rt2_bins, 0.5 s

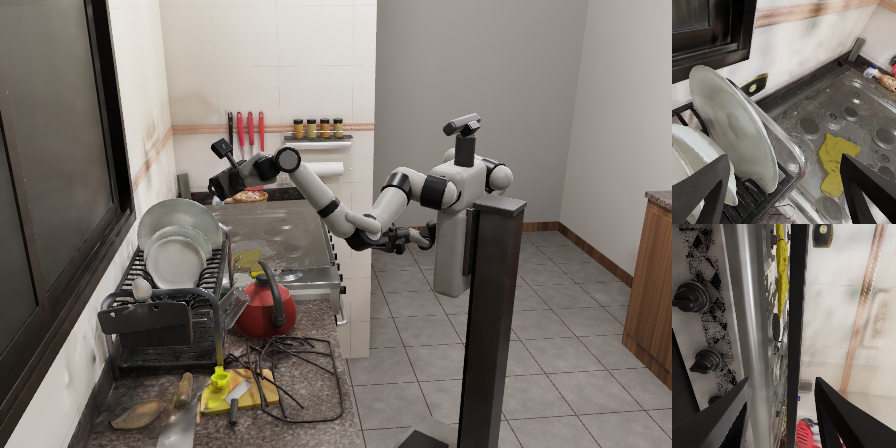R 370 -20 74, 76 63 -15, 10 11 99, 40. L 468 581 410, 92 -16 -34, -7 -96 26, 69. Base. Camera -732 1658 870, 56 -75 -34, -80 -60 0

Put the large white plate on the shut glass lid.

0 128 128 128 128 128 128 143 133 129 113 125 140 146 150 127 128 128
